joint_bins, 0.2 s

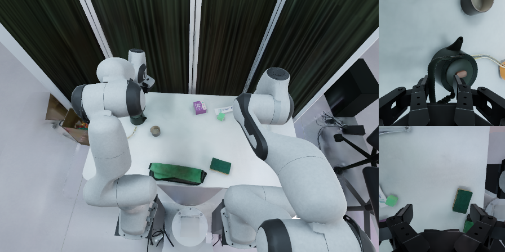R joints 1 -40 0 -153 -1 113 46, 329 -247 312, -2 -1 -100, -100 -1 2, 85. L joints 6 29 0 -108 8 119 62, 546 339 90, -32 9 -94, -91 25 33, 36. Camera -149 6 1141, 48 2 -88, 7 -100 2

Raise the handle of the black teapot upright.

128 128 128 128 128 128 128 255 129 119 128 121 128 127 129 108
